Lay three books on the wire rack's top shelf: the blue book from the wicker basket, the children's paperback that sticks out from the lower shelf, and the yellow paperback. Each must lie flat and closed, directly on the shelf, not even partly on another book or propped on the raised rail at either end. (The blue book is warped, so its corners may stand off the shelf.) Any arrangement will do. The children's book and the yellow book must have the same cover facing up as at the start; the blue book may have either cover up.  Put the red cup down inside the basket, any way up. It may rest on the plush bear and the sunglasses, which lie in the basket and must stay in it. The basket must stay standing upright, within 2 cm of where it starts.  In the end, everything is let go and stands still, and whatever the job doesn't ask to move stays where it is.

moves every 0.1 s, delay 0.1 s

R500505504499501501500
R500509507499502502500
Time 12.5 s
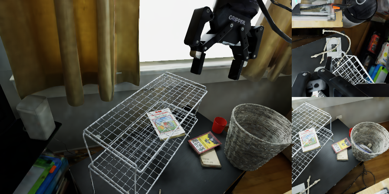C537 R535547322488592464407476472088e619479255

R501520516497504504500
R502529525495506507500
R501527523495505507500
R501530525495506508500
R500532526495506509500
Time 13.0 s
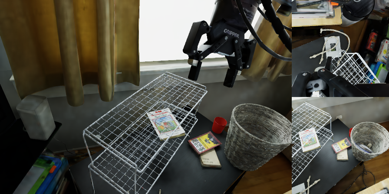C537 R536555327483590461407472477088e617477258

R501535529495507510500
R501526522496505508500
R502528522496506509494
R501529523497507510494
R503534527497508511500
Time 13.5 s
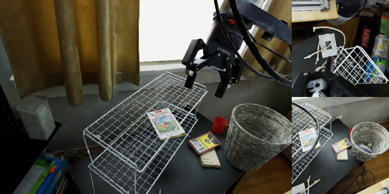C537 R537565335474587458408465485086e614475264

R503526521498506508500
R504528522498507508500
R504530523498508509500
R505535526498509511500
R505527520499507509500
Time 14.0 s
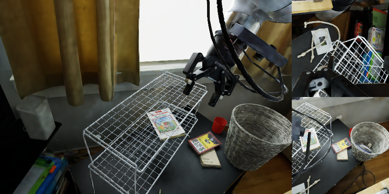C537 R538578344461582459411455496081e611473272

R507529521499508509500
R507531523500509509500
R509535526501510510500
R513539527501511511494
R515541528502512511494
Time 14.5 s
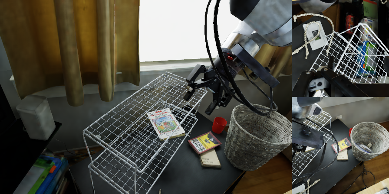C537 R541588350450578462415447504081e609472280

R515542528502513511500
R516542527503514510500
R517542526504514510500
R518541526505514509500
R520541526506515508500
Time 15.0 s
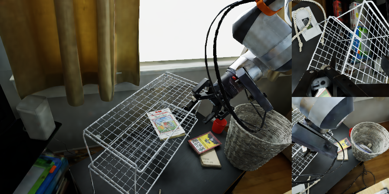C537 R546603359434570473425436517075e605473293

R521542526506516508500
R521540524506515507500
R521541524507515506495
R522541525508516506495
R519536524508515505500
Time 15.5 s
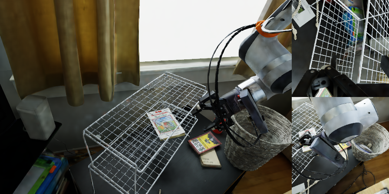C537 R553619367423563493437427527072e601476309

R520538525508516504500
R519538528509517504500
R515532526508514504500
R514534528509515504500
R514536531510516504500
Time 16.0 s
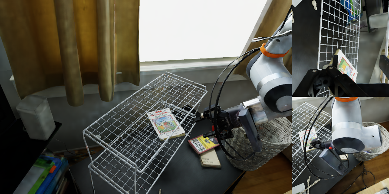C537 R559632374421560514446422532070e598482323

R512531528509514504500
R513535528510514503500
R512535529510514502500
R511534528510514502500
R509532524509512502500
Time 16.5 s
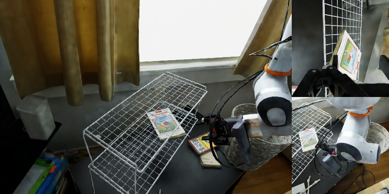C537 R564643382424555535455417533070e596491336

R506527521508510501500
R505523519507508501500
R504518517506507501500
R503514516505506501500
R503510514504505501500
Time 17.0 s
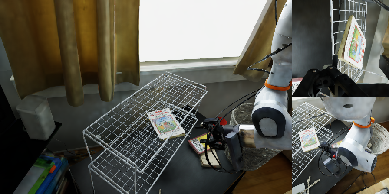C537 R566652387428552546459414532070e594500345

R502509513504505500500
R502508512505505500500
R502508512505505500500
R502508510504504501500
R502506509504503501500
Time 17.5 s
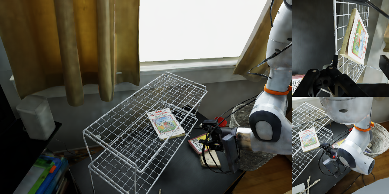C537 R566655389430551551461414532070e594504348

R502503508503502501500
R502501508503502500500
R501500507503502500500
R500499507503501500500
R500500505
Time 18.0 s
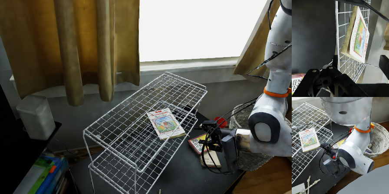C537 R567656390431550553461413531070e594506349

R501500503
R501501502
hold
hold
hold
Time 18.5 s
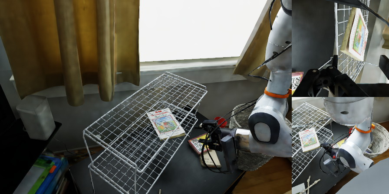C537 R567657391431549554462413530070e595506350

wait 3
R498504502
R497508504
R492520510
R488531514
R483538518499500500494
R481539519499499500494
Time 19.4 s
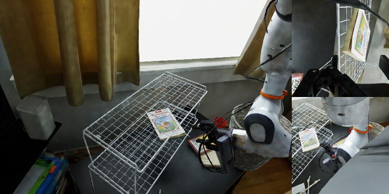C537 R565660394431548555462412530069e594510352

R483534516
R484527515
R485520513
R486514512
R490510509
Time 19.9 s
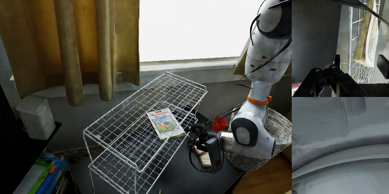C537 R559670400431547555463412529064e591520357

R491509507
R493508506497500498500
R493508505497500498500
R493508505497500498500
R495508503497500498500
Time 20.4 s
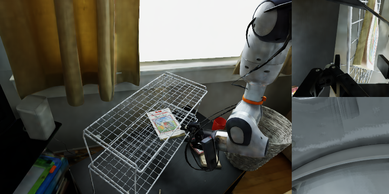C537 R555671403430546555464411528064e590522358

R495508502496500498500
R495508502496500498500
R496507502496500498500
R498506501496500498500
R499505500496500498500
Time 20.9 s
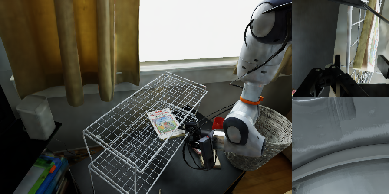C537 R554672405430546555464411527064e589523358

R500505499496500498500
R500505499496500498500
R500505499496500498500
R499503499497500499500
hold
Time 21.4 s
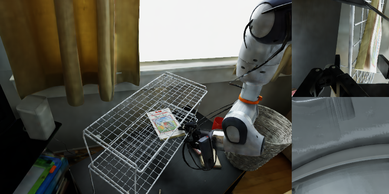C537 R554673404431547554462412529064e588523358

hold
R502500500
R503499501
R503499501
R502499501
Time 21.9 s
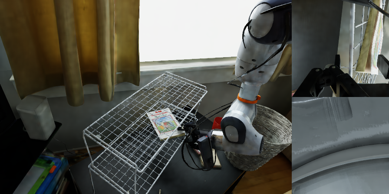C537 R553673404431548554462413530064e588523358

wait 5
R500502500
R500505500
R500505500
R500508499
R500511499
R500511499
R499513500
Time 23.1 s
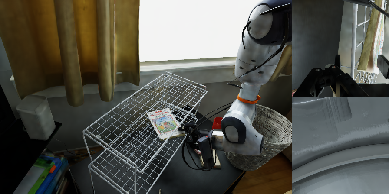C537 R554674404431549554462413530064e587524358

R499513500
R499512500
R499512500
R499513501
R500500500500500500500
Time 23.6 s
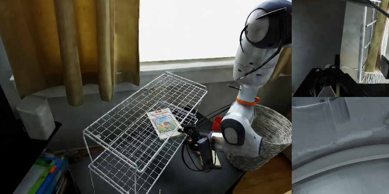C537 R554677404431549553462413531064e587526359

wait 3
R501503499
R502506498
R506506494
R511506490
R517506485
R523506479
R526506475
R527506471
R527506469
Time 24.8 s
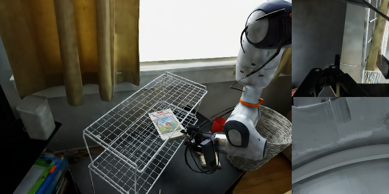C537 R558677402432549554462413531064e588526359

R526506469
R521506473
R519506475
R517506476
R514506478
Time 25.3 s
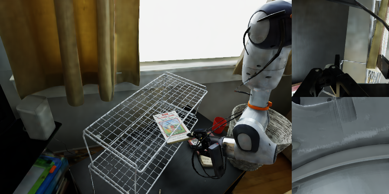C537 R564676397432549554463413532064e590526360

R511506480
R508506483
R507499484
R506491485
R505492487
